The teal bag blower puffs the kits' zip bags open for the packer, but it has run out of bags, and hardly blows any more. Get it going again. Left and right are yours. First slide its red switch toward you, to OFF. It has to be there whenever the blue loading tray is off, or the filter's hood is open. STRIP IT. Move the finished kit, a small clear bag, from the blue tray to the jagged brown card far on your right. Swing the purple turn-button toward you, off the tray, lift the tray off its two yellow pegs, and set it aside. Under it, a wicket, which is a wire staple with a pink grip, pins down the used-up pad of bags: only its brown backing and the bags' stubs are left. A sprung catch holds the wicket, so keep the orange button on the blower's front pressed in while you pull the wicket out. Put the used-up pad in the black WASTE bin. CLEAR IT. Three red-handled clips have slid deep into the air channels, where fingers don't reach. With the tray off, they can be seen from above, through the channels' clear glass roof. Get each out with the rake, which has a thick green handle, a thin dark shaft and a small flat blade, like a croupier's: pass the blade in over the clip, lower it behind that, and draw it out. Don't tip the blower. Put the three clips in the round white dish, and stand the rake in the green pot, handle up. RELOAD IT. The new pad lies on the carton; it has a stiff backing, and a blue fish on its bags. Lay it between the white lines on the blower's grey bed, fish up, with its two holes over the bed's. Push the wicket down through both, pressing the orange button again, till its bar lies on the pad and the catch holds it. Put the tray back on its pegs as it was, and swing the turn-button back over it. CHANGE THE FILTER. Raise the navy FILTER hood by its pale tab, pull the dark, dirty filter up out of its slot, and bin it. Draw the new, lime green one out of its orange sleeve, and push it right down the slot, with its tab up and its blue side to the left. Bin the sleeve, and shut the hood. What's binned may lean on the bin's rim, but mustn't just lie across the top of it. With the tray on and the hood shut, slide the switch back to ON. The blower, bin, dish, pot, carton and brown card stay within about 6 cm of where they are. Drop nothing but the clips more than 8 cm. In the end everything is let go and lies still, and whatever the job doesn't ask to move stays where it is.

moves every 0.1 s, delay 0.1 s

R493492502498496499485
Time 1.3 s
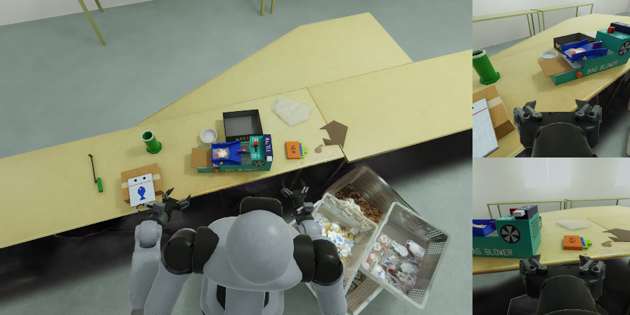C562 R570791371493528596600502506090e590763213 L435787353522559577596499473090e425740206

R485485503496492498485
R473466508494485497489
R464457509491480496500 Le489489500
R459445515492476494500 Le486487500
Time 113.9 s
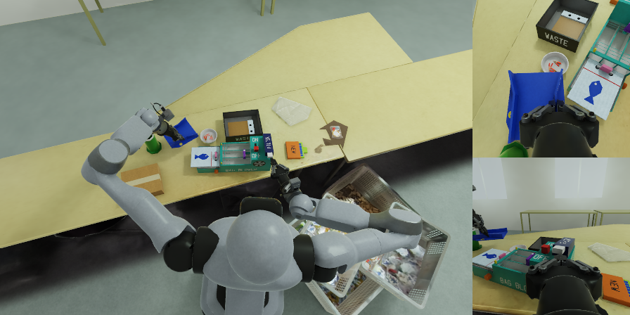C562 R542764391469523592595501532000e645720293 L431782423530592526562502421005e399667329

R497449532494499498500e498491512 L554492469500516499495
R499451538496500498500 L559495468500517499495
R499460545495500497500 L561497466500518499495
R500466550495500497500 L560497466500518500495
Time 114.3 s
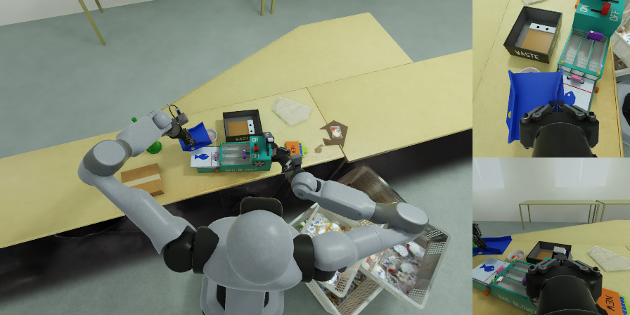C562 R541746405470536588595500532000e643715300 L455778410536592517540502408005e401662328

R501475554495500498500 L559497466500518500495
R502484556494501498500 L560496466500518500495e512496509
R503492547494501498500e483499532 L550499471500516500495e510500509
R502496537496501499500e486498524 L544501475500513499495
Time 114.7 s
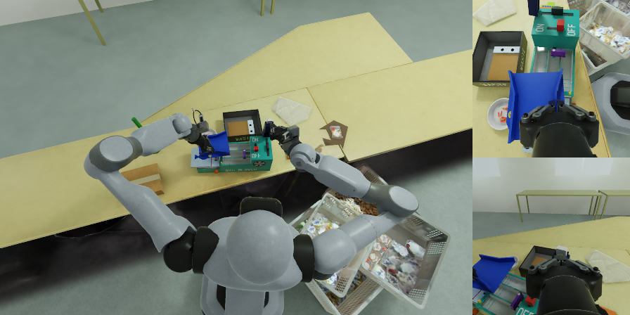C562 R540739425471545585594500533000e638713313 L477777398539592508517502401005e405660331

R502499520 L527511485500507499495
R501499507 L515518492500504500495
L504514496
Re500494501 L502504499
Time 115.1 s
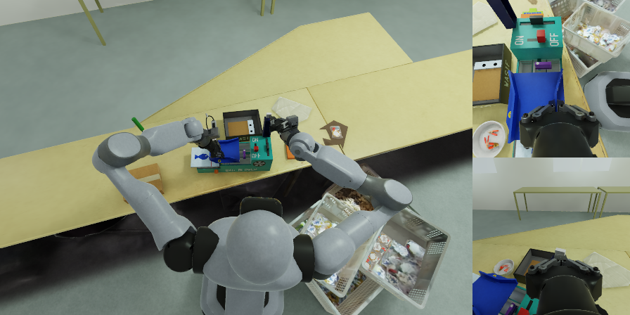C562 R540739431472546584595500532000e635712317 L485783393539592505509501400005e408661335

Re500494501 L500499502
hold
hold
hold
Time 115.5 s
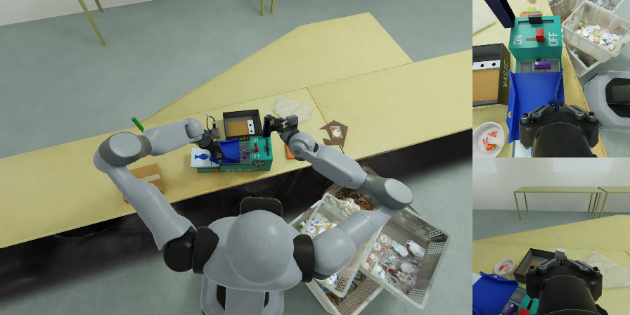C562 R540739431472546584595500532000e635712318 L485782394540592505509502400005e409662336

hold
L502501500
L505502500499499501495
L506502499
L503504500
L500506500
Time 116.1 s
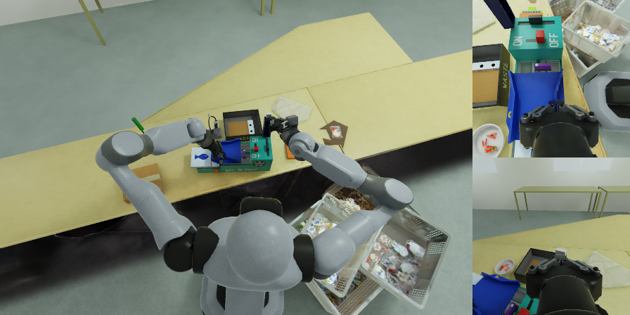C562 R540739431472546584595500532000e635711318 L487783394539592505510501401005e410662337

L500507499
L500507500
L500507500
L500507500
